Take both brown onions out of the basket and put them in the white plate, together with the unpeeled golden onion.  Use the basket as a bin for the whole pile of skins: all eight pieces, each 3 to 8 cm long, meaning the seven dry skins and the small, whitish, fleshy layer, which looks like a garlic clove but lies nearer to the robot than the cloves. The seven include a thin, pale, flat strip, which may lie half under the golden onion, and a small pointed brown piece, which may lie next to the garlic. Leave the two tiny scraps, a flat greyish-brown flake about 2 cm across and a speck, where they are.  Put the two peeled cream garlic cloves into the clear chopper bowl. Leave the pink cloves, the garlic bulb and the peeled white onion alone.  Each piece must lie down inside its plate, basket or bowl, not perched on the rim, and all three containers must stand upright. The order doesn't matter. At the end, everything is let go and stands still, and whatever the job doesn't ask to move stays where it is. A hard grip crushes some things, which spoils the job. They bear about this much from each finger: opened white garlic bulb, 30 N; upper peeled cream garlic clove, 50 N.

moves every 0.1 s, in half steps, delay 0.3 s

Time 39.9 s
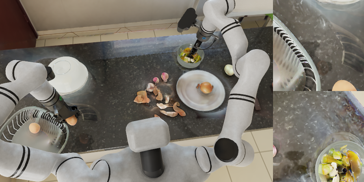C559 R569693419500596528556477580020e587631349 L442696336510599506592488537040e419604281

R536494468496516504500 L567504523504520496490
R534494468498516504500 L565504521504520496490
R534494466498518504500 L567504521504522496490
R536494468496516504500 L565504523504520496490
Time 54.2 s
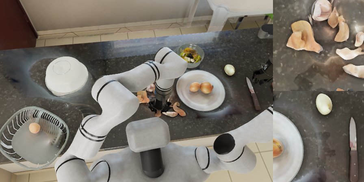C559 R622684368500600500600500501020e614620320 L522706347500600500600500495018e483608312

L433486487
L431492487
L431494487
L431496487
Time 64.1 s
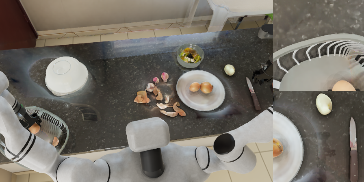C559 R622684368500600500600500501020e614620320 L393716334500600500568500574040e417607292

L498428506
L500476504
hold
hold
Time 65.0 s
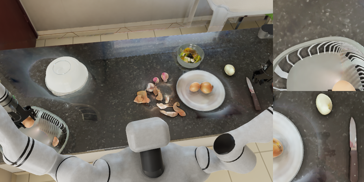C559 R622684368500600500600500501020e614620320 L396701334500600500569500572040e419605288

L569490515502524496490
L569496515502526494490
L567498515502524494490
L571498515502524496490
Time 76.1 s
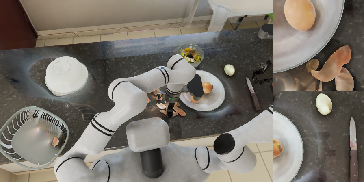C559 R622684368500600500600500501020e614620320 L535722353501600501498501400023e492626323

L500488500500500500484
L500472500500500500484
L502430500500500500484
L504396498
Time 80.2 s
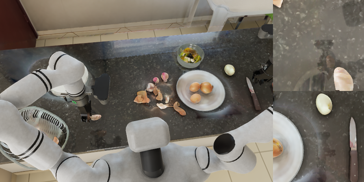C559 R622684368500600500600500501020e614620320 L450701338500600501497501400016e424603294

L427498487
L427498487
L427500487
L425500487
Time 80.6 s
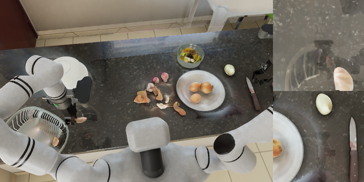C559 R622684368500600500600500501020e614620320 L435701335500600501497501400016e418605287

L427500487
L427502487498496500490
L433516487
L437530488
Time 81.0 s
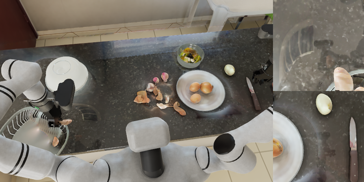C559 R622684368500600500600500501020e614620320 L420701333500600501496501400016e415607282

L459546489
L476550494
L490544495
L494524496
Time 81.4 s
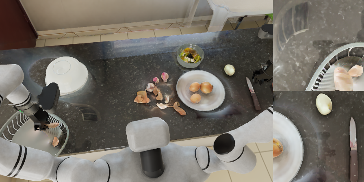C559 R622684368500600500600500501020e614620320 L409707331500600500498500400016e413608281

L498522494
L500524496
L500524496
L498520498
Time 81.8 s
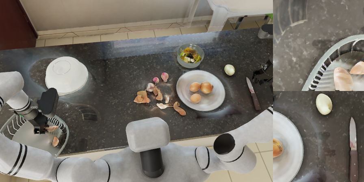C559 R622684368500600500600500501020e614620320 L408712331500600501498501400016e413608282

L498518496
L498516496
L500516496
L500516496
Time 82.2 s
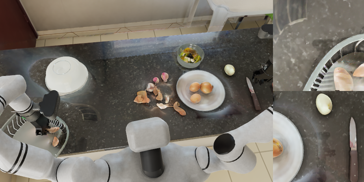C559 R622684368500600500600500501020e614620320 L408716331500600500498500400016e413609284

L498510496
L498504496
hold
hold
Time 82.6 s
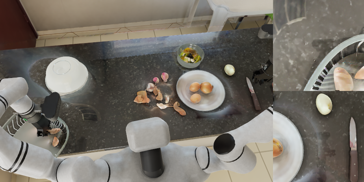C559 R622684368500600500600500501020e614620320 L409718331500600500498500400016e413609285

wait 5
L500498500500500502524
L500498500500500502524
L502454502500500500520
L502410500
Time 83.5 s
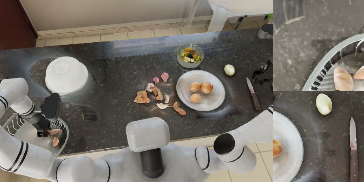C559 R622684368500600500600500501020e614620320 L408719331500600500498500400018e413609284

L523408520
L540428527504502500500
L556458532
L562480534
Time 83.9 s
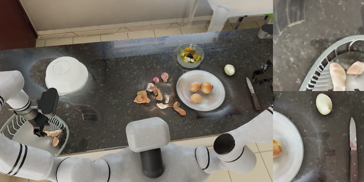C559 R622684368500600500600500501020e614620320 L411704331500600499499499400038e414608283

L566494533498504500523
L566498531498504500523
L566500533500504502515
L566500535
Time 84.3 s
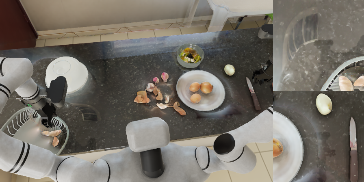C559 R622684368500600500600500501020e614620320 L423700338501600500498500400052e417606287

L566500533
L566498533
L566498535
L566500535500504500500
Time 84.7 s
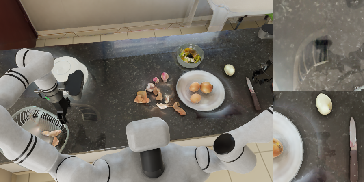C559 R622684368500600500600500501020e614620320 L434700343500600500497500400060e421605294

L566500533
L566500533
L568500533500504502500
L568500533
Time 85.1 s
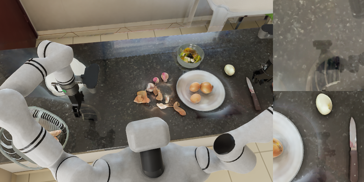C559 R622684368500600500600500501020e614620320 L447700350500600500496500400060e428604303

L568500531
L566500531
L566500531500504500500
L566502531
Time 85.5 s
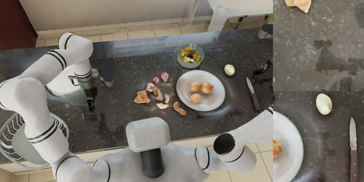C559 R622684368500600500600500501020e614620320 L460700357500600500495500400060e437604311

L566502531
L568502529
L568502529500504502500
L568502529
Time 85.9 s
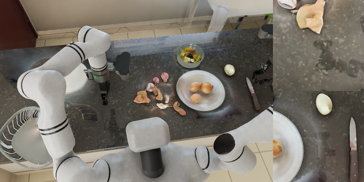C559 R622684368500600500600500501020e614620320 L474700364501600500494500400060e448607319

L543502517
L537502513
L537500517
L545502517
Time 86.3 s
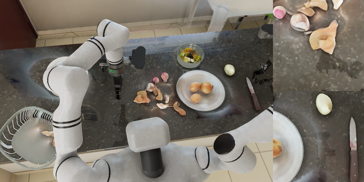C559 R622684368500600500600500501020e614620320 L484700369500600500492500400060e457611324

L528502508
L522502506
L522500508
L524500508
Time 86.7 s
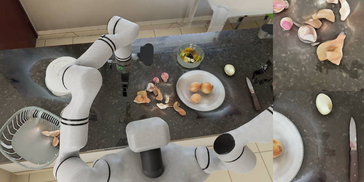C559 R622684368500600500600500501020e614620320 L491700372500600500493500400060e464615327

L522502506
L518502503
L518502503
L518500503500502500500
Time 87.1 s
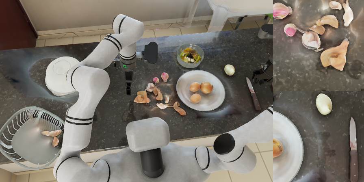C559 R622684368500600500600500501020e614620320 L494700374500600500493500400060e467618329

L518500503
L510500501
L506502498
hold
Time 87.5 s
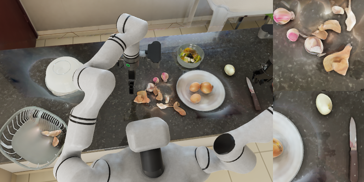C559 R622684368500600500600500501020e614620320 L497700375500600501492501400060e470620330

hold
hold
hold
hold
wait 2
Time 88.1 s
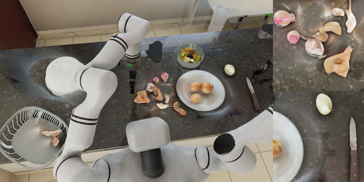C559 R622684368500600500600500501020e614620320 L497700375500600500492500400060e472621330

hold
L518516499
L536532497
L538546495
L530554494498504500500
L514560497
L504564498
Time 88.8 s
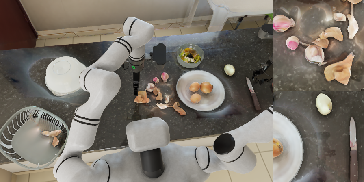C559 R622684368500600500600500501020e614620320 L503706375500600501492501400060e474623331

L498554498
L496542500
L496530502
L496524502
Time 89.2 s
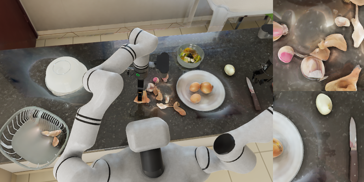C559 R622684368500600500600500501020e614620320 L505717374500600500490500400060e475626332

L496516502
L496512502
L494506502
L494504502
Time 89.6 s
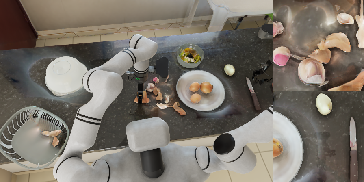C559 R622684368500600500600500501020e614620320 L505721374500600500490500400060e474627333

L496500502502498500460
L496500502502498500460
L496486504500500500460
L496470504500500502460
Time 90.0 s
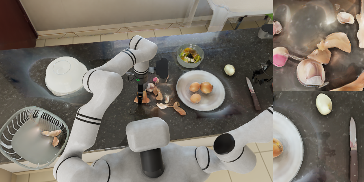C559 R622684368500600500600500501020e614620320 L505722374500600500491500400054e474627333

L500430502500498500460
L502398500
L504426504
L504474502
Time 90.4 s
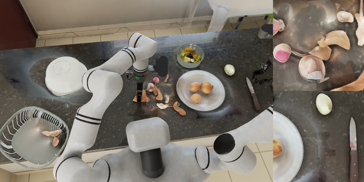C559 R622684368500600500600500501020e614620320 L504716374499600499491499400053e475626332

hold
hold
hold
L481482489
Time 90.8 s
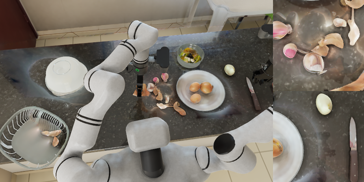C559 R622684368500600500600500501020e614620320 L504707374500600500491500400053e474623330

L461466477
L446462472
L440472472
L434484469
L432490469
L432494467
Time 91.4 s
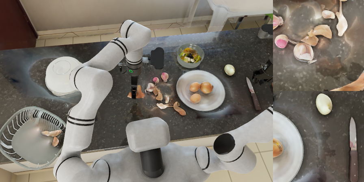C559 R622684368500600500600500501020e614620320 L494702367500600499490499400053e464613325

L434496467
L434496467
L434496467
L432498467
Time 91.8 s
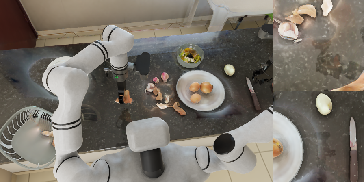C559 R622684368500600500600500501020e614620320 L481701360500600499490499400053e452607319

L434498467
L434498465
L434498465
L434498465
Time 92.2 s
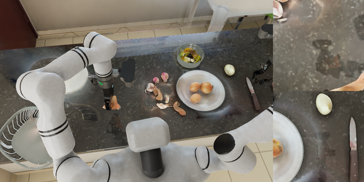C559 R622684368500600500600500501020e614620320 L469701353500600499490499400053e441603311

L434498465
L434498465
L434500465
L436500465
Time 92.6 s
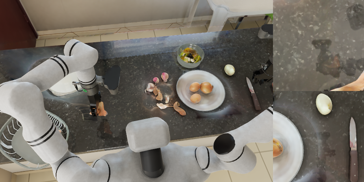C559 R622684368500600500600500501020e614620320 L458701347500600499490499400053e432602304

L434500463
L434498463
L435500461
L436500463
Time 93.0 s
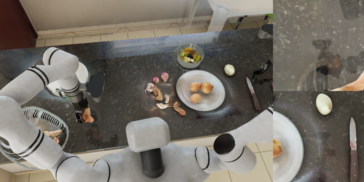C559 R622684368500600500600500501020e614620320 L445701340500600500490500401053e424603294

L436500463
L436500463
L437500461
L437500461
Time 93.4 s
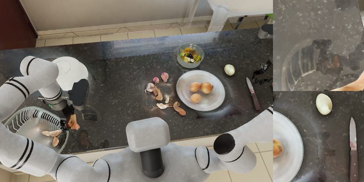C559 R622684368500600500600500501020e614620320 L431701332500600500490500401053e416606283

L437500461
L436502463
L436502463
L440516466
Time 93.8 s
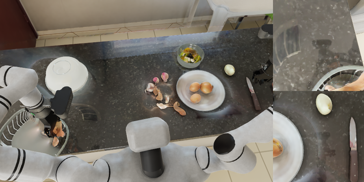C559 R622684368500600500600500501020e614620320 L420701325500600499489499401052e413609275

L446530468
L465546478
L483550487
L492544493
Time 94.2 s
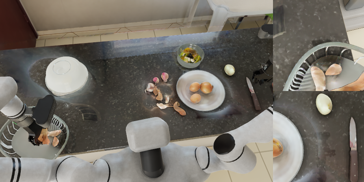C559 R622684368500600500600500501020e614620320 L407705318500600500490500400052e412611269

L494524496
L498520496
L500524498
L500524496
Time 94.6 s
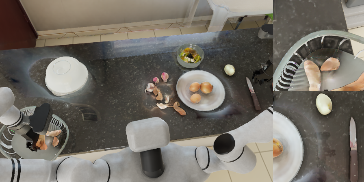C559 R622684368500600500600500501020e614620320 L406711317500600500491500400052e412611268

L498520496
L498518496
L500518496
L500516496
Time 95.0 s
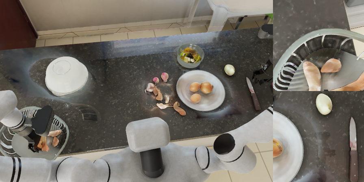C559 R622684368500600500600500501020e614620320 L406715318500600500491500400052e412610270

L498516496
L498510498
L500502496
hold
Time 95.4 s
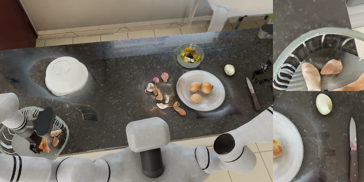C559 R622684368500600500600500501020e614620320 L405719317500600500491500400052e412610271

hold
hold
hold
L500500500502500500514
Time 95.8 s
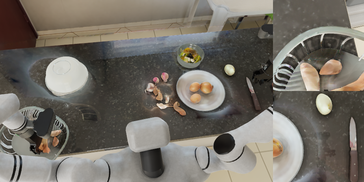C559 R622684368500600500600500501020e614620320 L405719317500600500491500400052e412610271

L500500500502502500510
L502456502500500500508
L502412502
L521410513504488500500
